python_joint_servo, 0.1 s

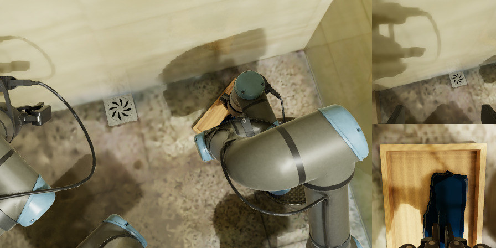R joints -68 -127 -123 -20 92 61, 502 -182 73, 0 0 -100, -63 -78 0, 9. L joints -45 -54 -110 -85 73 39, 375 317 619, 48 2 -88, 3 -100 -1, 88. Camera 83 -27 1684, 24 0 -97, 1 -100 0
right.servo_j([-1.178, -2.213, -2.148, -0.351, 1.599, 1.065])
right.gripper.move(0.009)
left.servo_j([-0.794, -0.945, -1.917, -1.477, 1.270, 0.689])
left.gripper.move(0.088)

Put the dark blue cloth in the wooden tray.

right.servo_j([-1.154, -2.274, -2.092, -0.346, 1.599, 1.090])
right.gripper.move(0.000)
